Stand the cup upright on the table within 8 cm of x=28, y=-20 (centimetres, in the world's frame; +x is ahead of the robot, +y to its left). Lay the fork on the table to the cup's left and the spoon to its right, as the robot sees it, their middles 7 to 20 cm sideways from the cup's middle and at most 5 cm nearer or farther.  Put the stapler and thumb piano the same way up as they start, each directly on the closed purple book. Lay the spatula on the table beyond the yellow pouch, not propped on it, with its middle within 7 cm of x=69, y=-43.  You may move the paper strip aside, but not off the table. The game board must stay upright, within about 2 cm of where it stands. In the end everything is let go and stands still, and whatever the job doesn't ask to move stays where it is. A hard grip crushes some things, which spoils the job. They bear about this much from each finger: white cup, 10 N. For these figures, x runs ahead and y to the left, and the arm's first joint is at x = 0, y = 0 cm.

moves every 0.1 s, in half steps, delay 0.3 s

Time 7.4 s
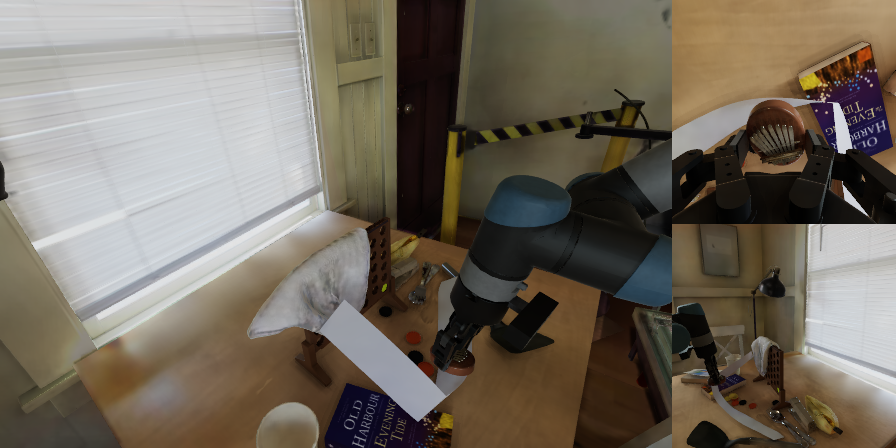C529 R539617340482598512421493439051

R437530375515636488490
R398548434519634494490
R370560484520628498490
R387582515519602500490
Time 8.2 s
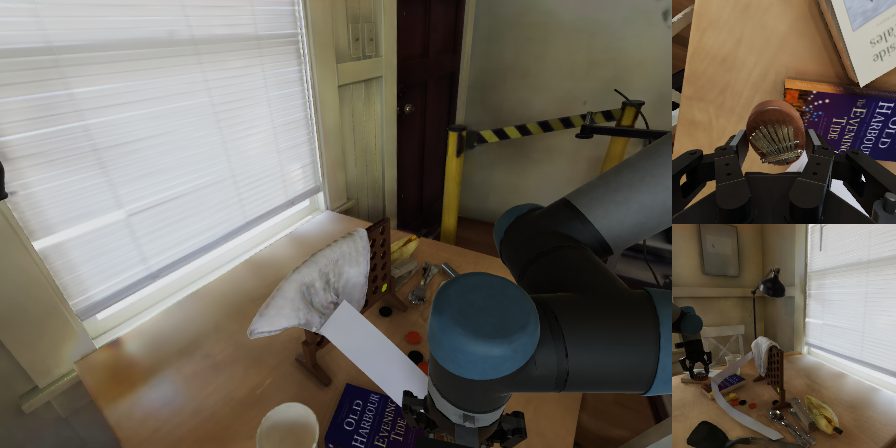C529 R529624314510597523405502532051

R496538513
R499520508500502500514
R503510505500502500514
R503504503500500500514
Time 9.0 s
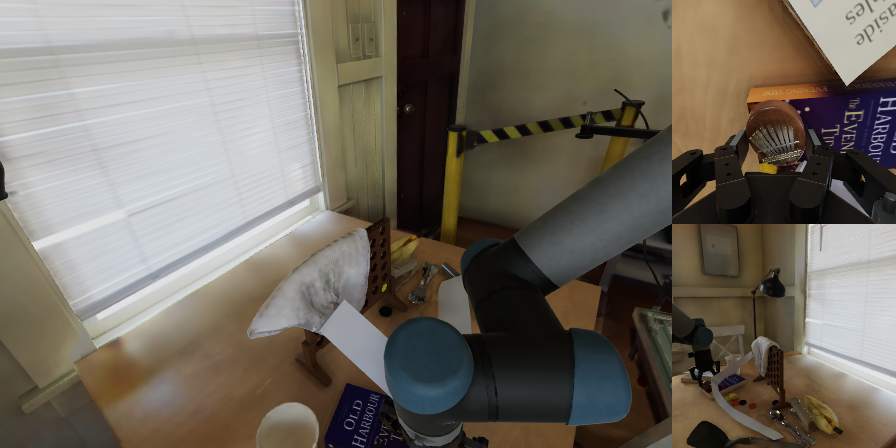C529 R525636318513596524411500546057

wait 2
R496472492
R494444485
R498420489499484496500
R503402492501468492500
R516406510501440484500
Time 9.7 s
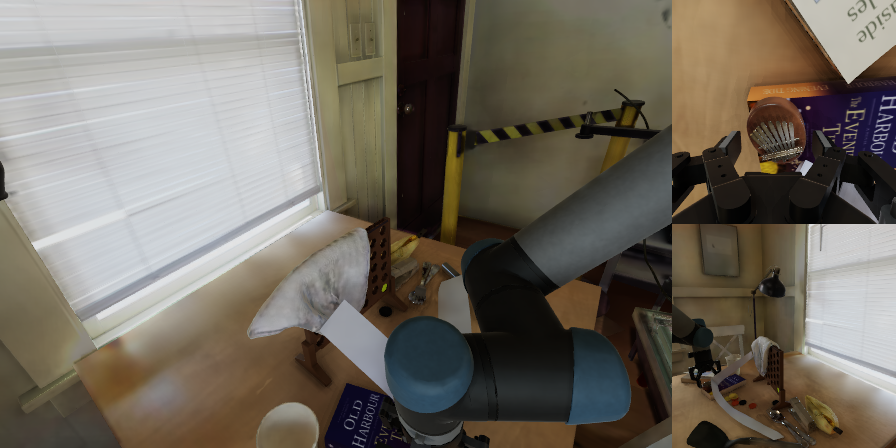C529 R525636318513596524411500546065

R527414526501416477500
R537426540501396473500
R545432549500384468500
R551440555499378466500
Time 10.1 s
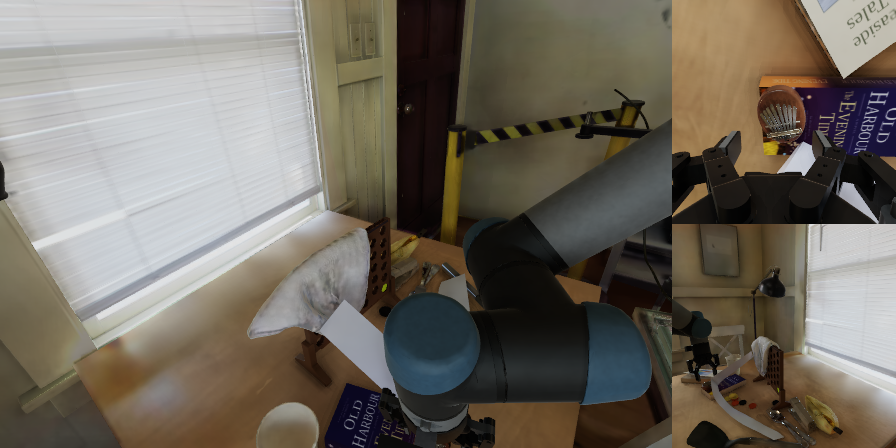C529 R526626318514596526406504535065

R554446560500376464500
R556454565500376462500
R557460570501376460500
R557468576501376458472
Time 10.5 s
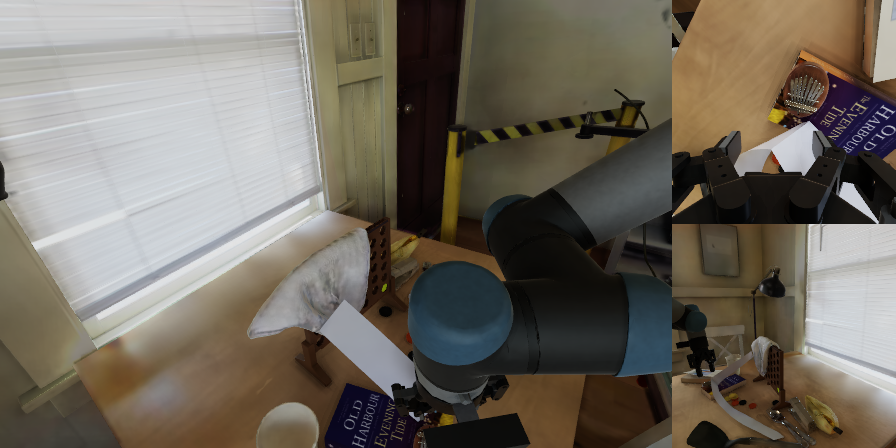C529 R531618323512594532402516490065

R557474582502376456472
R558484589503376453472
R558490596506378451490
R558500602507378449480
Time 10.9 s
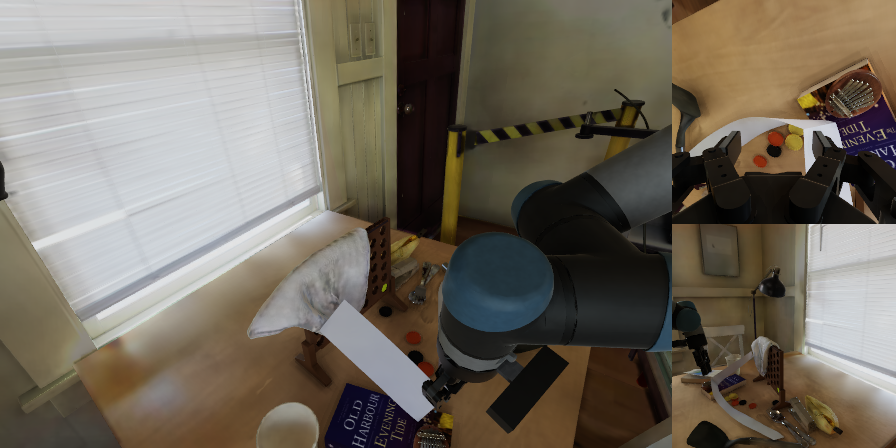C529 R537614331510592537424531443065

R559506606507380448495
R560510609508380446500
R562514612510382444500
R561514613511382442500
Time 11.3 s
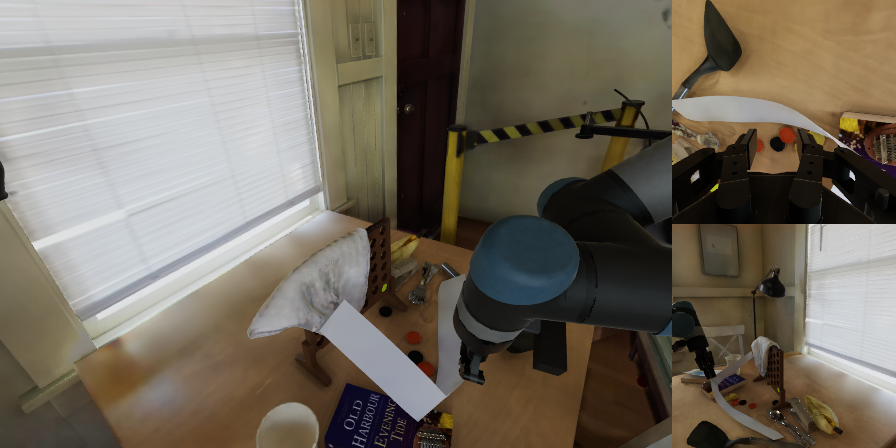C529 R544613342507590543469543415037

R561516613511384442500
R561516613512384439500
R561516613513384437500
R562516616514386435500
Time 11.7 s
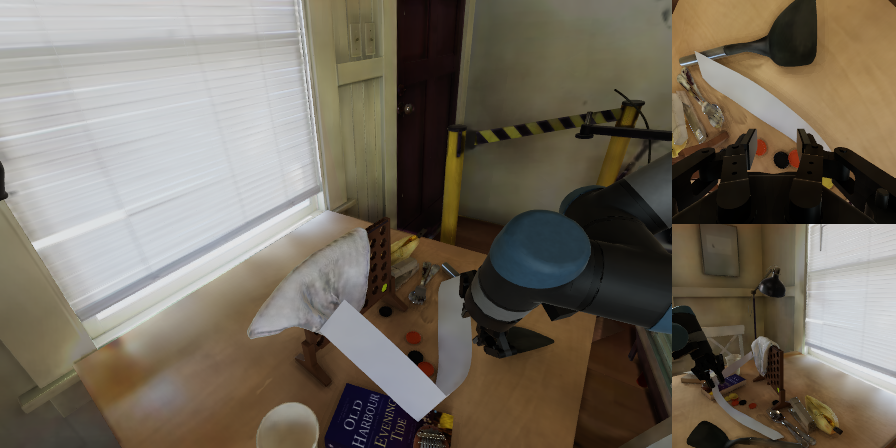C529 R551615356504587549524547415037

R562516616514386433500
R564518617515386431500
R565520619515386429500
R564520617516386427500
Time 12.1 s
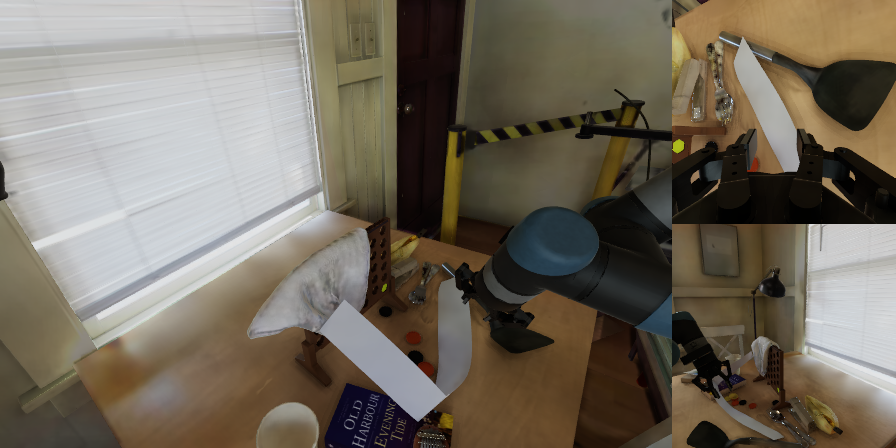C529 R558617369501584555570538440037

R564520617518388428500
R558518604515398436500
R551516593515410442500
R536512567512434458500
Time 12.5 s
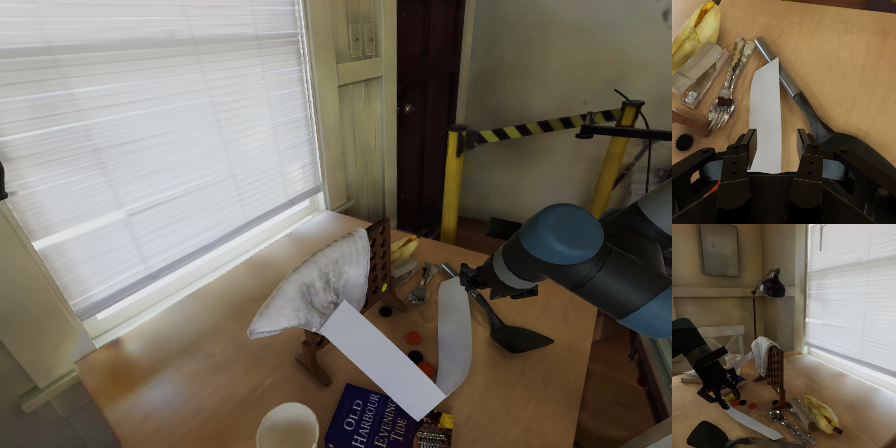C529 R565619382498581559596518479037

R523508544507458473500
R513504523505476485500
R507502511503488492500
R503502505501494496500
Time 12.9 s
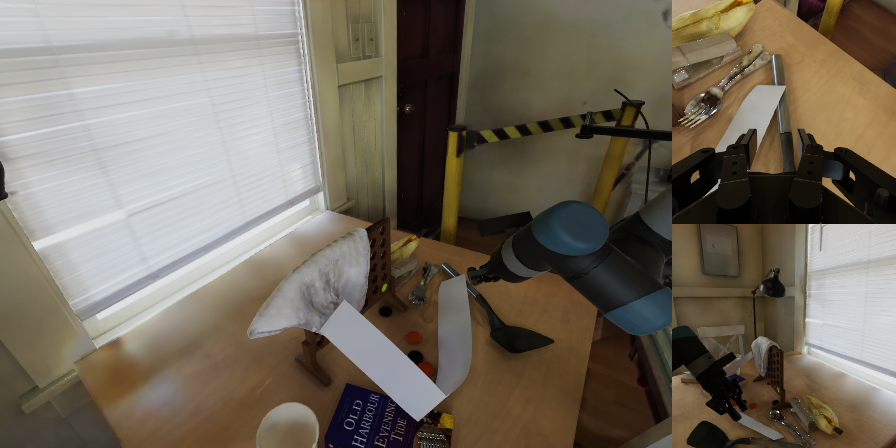C529 R572621393494578562599495516037

hold
hold
hold
hold
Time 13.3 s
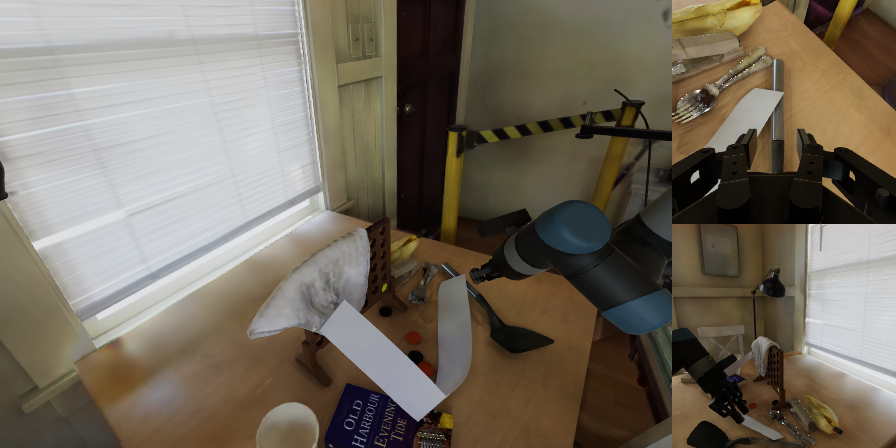C529 R573621396493577563597489524037

hold
R502530501499500502495
R504560501499500502495
R508592501499500502495
R512616502
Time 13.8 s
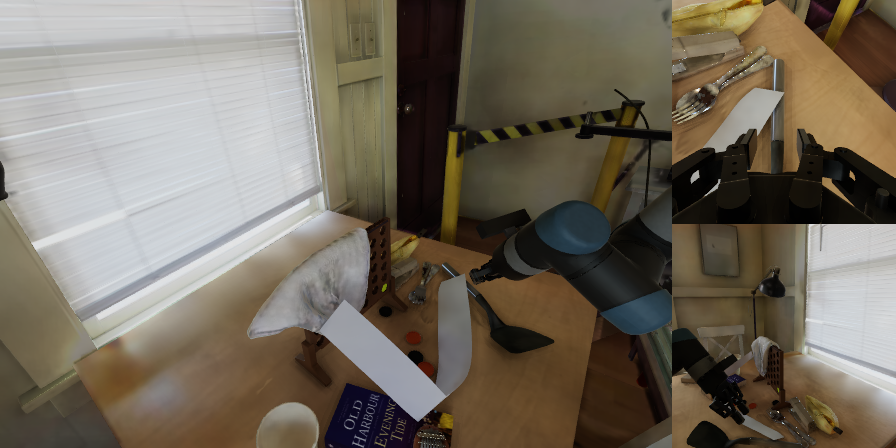C529 R573621396493577563596489524037

R512610502
R510598501
R508568501
R506542500
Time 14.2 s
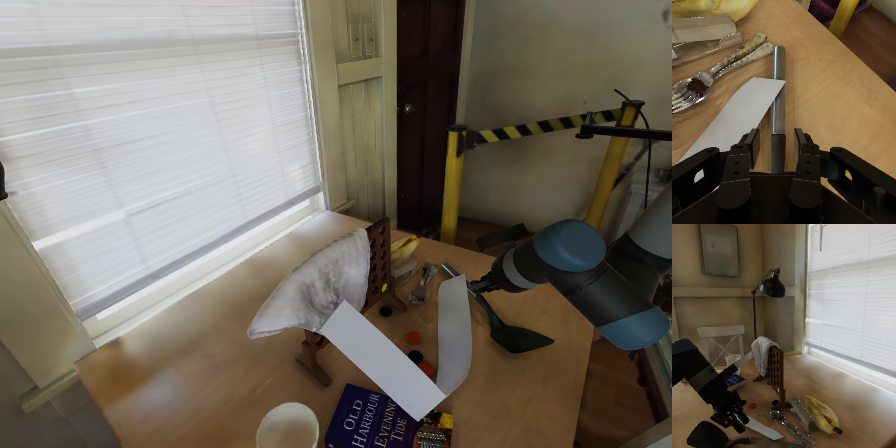C529 R573631396492577563596490524032

R504522501500498500467
R502510501500498500467
R500502500500498500467
hold
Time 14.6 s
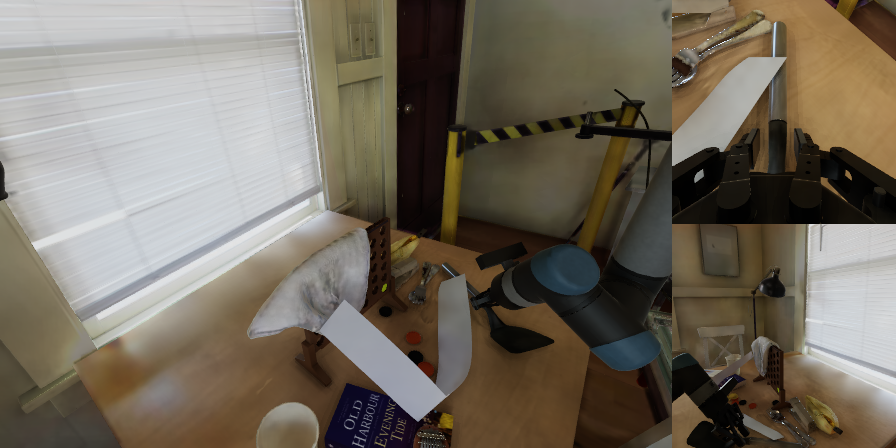C529 R574640396492577563597490524032

R500496500500500500475
R500494500500500500482
R511488498500508500482
R522482497500514500482
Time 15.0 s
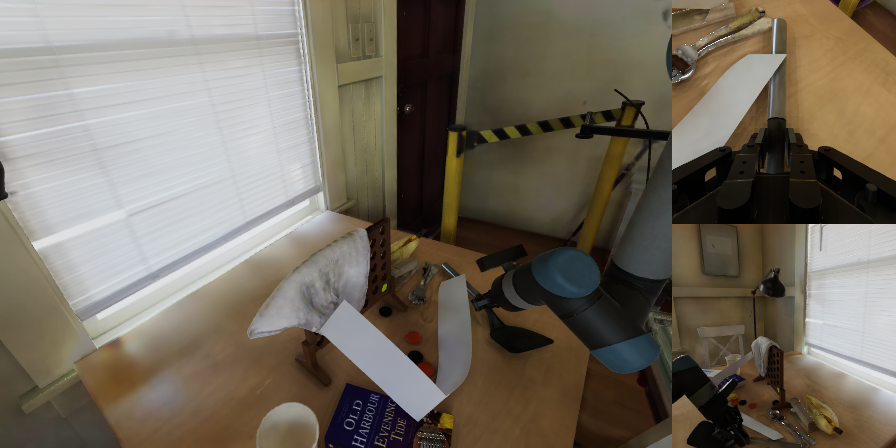C529 R575641396492577563596490525017

R525464494500520500490
R527444494500522500490
R522424492500518500490
R515408492500516500490
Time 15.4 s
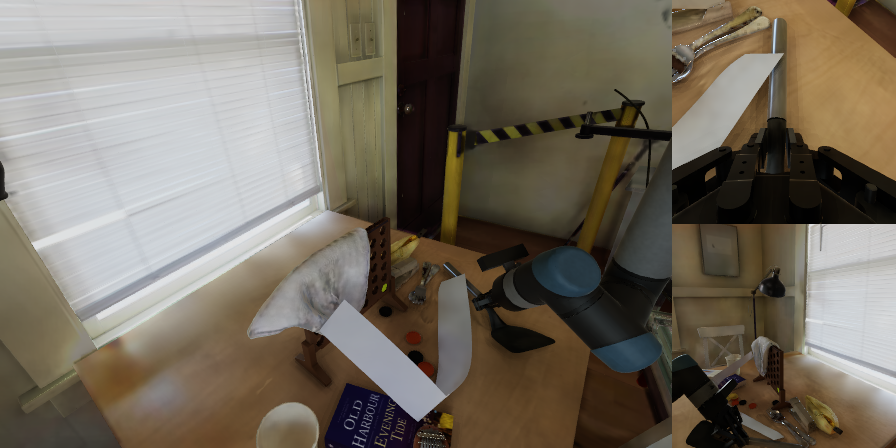C529 R576640396493578563597490523017

R508424494502510501490
R504444495502508501490
R501464498
R498478499
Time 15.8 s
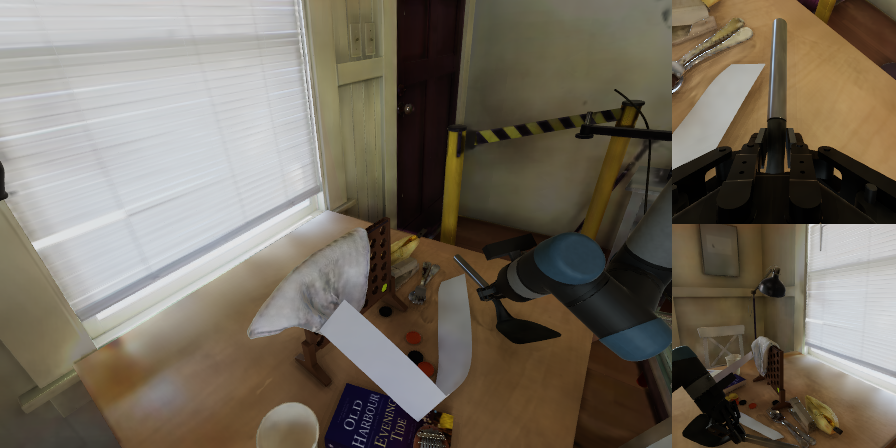C529 R579633395499578563598490515017

R497484501
R497488501
R497490501
R497494501
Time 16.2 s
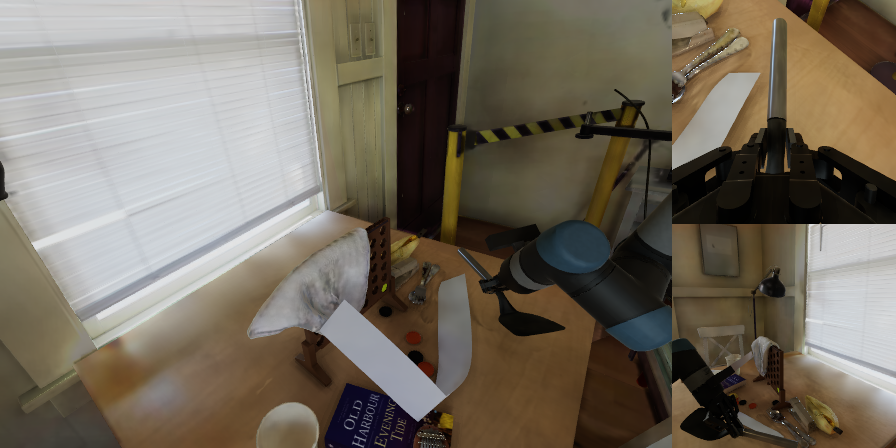C529 R579629395500578563599489513017

R497496501
hold
hold
hold
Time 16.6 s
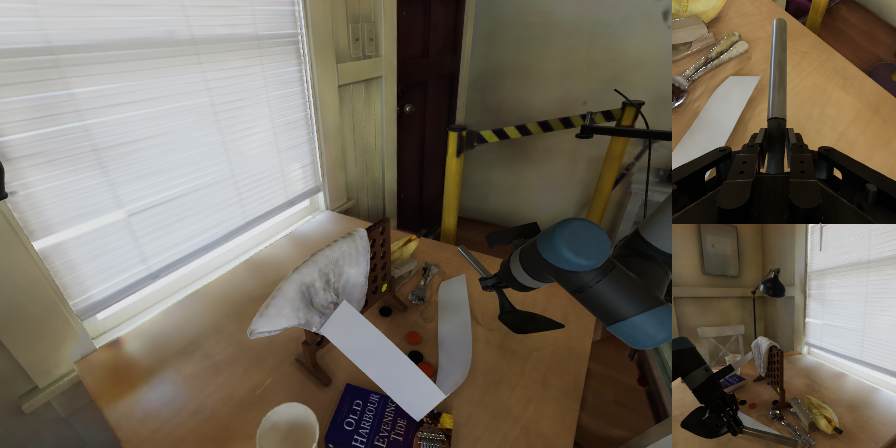C529 R579627395500577563599490512017

hold
R487496525498504499490
R475490550497510501490
R448478597496522505490
R429468634496532507490
R412458667495540509490
R403452687495544509490
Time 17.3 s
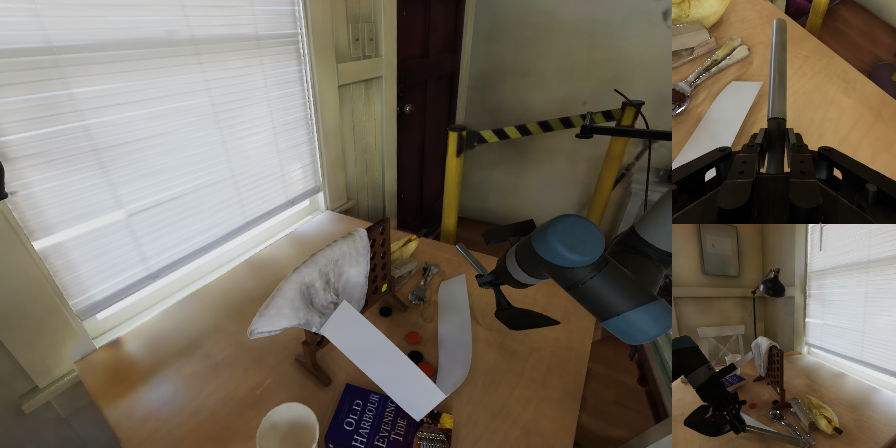C529 R577626397501577563599490511017

R394450696495548509490
R389452699493550508490
R377456695494552506490
R368462692492552504490
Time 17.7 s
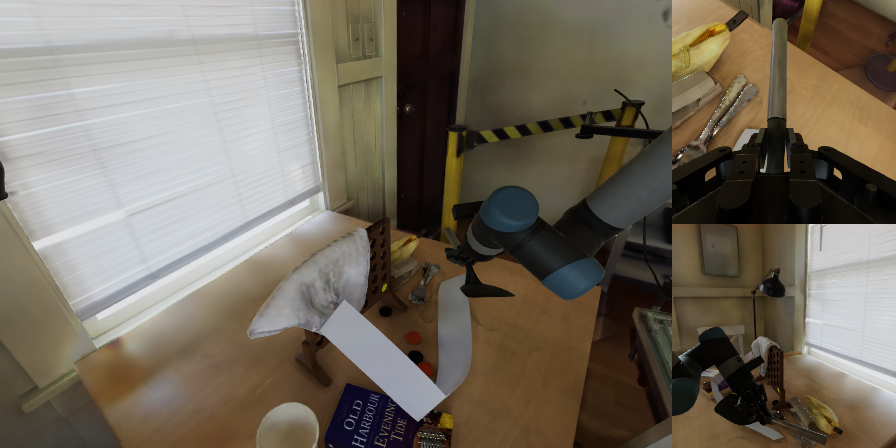C529 R567622415507579561600494496017

R354470681493552502490
R342476673492552499490
R331488658492554497490
R322496647491556495490
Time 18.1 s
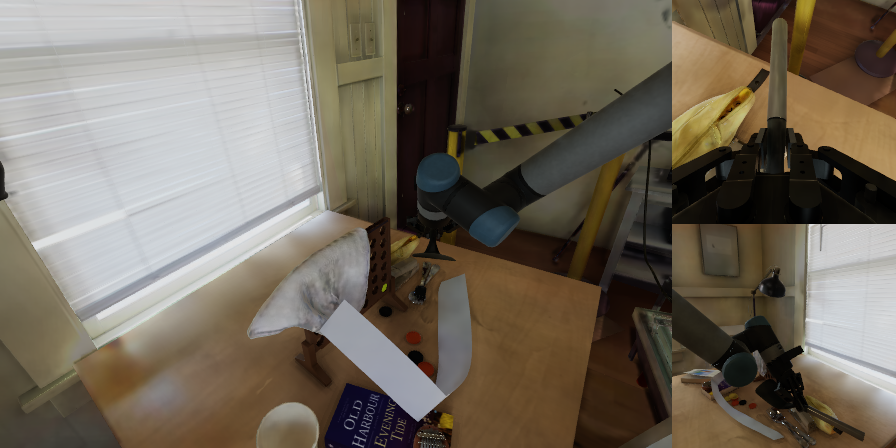C529 R552616439517581557597497476017

R323526601494564492490
R325554557498572489490
R343588496503576486490
R360614446506578483490
